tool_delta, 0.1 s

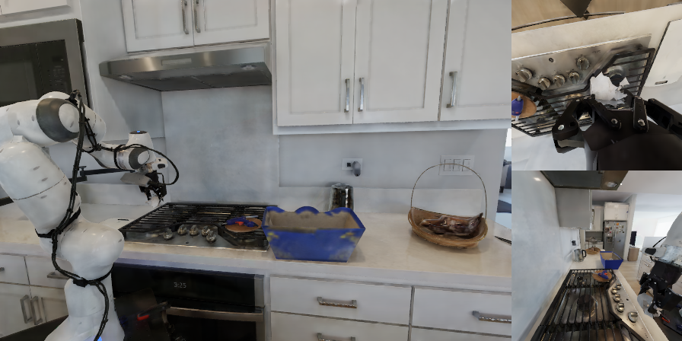R -492 323 1148, -2 95 32, -94 -13 33, 64. Camera 519, 0 17 99, 100 3 0

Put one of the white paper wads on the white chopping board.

R499584539486489467461
